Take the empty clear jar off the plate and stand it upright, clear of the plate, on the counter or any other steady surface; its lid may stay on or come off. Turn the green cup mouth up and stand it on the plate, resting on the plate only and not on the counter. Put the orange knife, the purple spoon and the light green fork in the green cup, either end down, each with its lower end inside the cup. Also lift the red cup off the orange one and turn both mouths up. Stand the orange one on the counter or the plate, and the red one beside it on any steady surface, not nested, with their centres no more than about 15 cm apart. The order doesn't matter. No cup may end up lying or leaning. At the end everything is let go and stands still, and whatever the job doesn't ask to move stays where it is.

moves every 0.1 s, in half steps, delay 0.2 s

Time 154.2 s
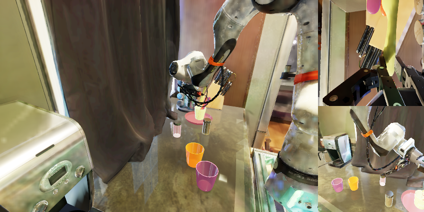C522 R580563500568540561433500575021e590467379

R500498496
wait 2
R502498496
R502498496
R498518496
R494540496
R490560495
R486578497
R484586501
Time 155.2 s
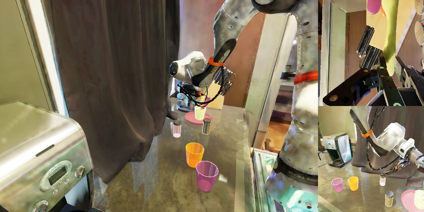C522 R579565499568540561433501575021e589468380

R482590503
R484578507
R483566509
R483552513
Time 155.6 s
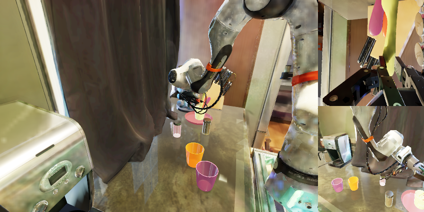C522 R578576498569540560434502575021e585470383

R483544513
R485540513
R485540511
R487534511
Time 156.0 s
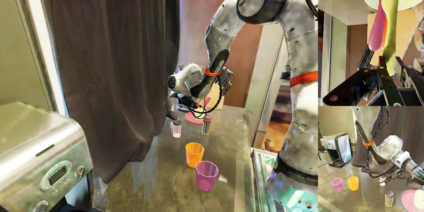C522 R578581497569540560434502575021e583473386

R487528511
R489522511500498504519
R489518511500498504519
R491514510500500502519
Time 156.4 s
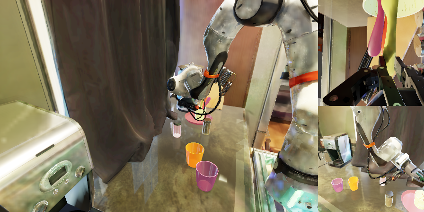C522 R577583498569540561433501575021e582474387

R496510508500500502512
R500508504
R502504502
hold
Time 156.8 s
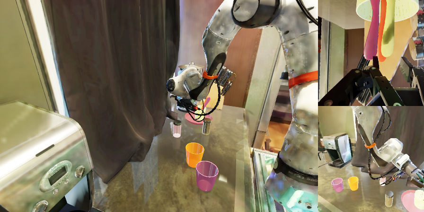C522 R576585499568540561433501574040e581475388

hold
hold
hold
R498498498
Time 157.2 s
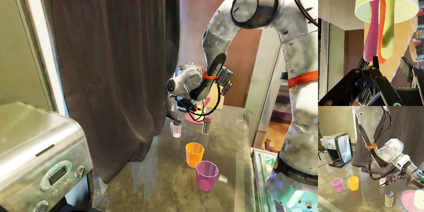C522 R576585499568541561433500575040e581475388

hold
hold
R502496498
R502496498
R502496498
R502496498
R500496498
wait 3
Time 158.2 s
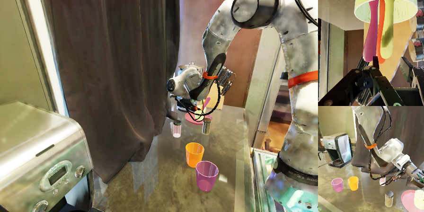C522 R576585499568541561433500574040e581475388

hold
R502502496
R502502496
R502502496
R491480485
R477456473
R470426454496500504500
R471402436492502506500
R484390421487504511500
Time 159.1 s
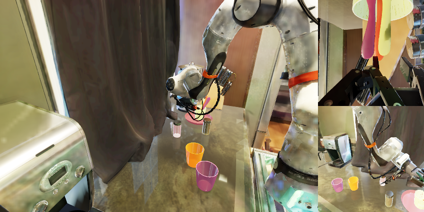C522 R573581498567541562432499573040e583473385

R497384414483504515500
R506400418483504515500
R512416425483504513500
R511452443485502509500
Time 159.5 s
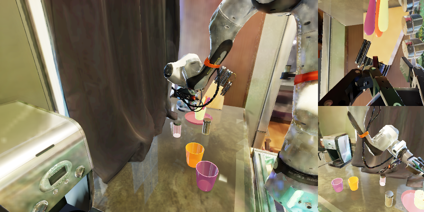C522 R570565490564548560432498574040e590466376

R508482460490502505500
R505502472492504502500
R503512482494504502500
R501514486494504502500
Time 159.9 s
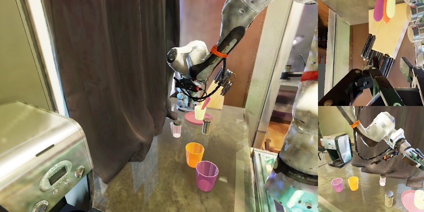C522 R571557485562552559432499573040e596461368

R499510488494504502500
R496508492
R496504496
hold
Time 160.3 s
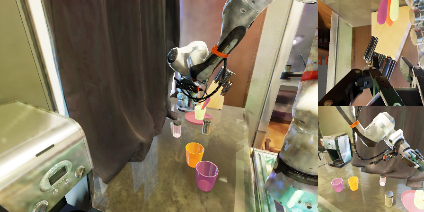C522 R571559483562554557433500574040e597461367

hold
R502498504
R502496504
R502498504
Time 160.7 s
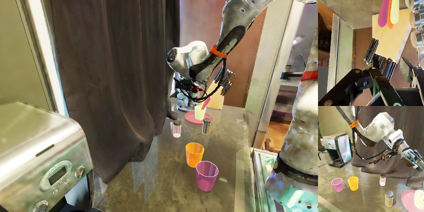C522 R571559483562554556433500574040e597461367

R500498504
R498498504
R498498504
hold
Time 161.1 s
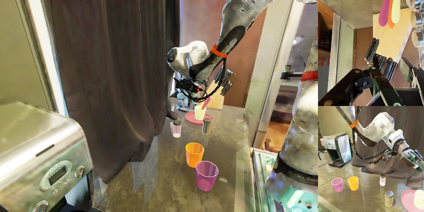C522 R571559483563554556433500575040e597461367

hold
hold
hold
hold
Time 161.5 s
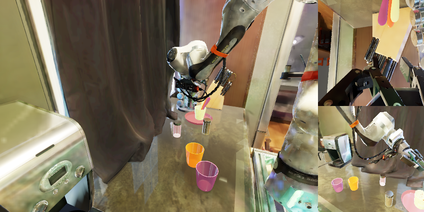C522 R571558483563554556433500574040e597461368

hold
hold
hold
hold
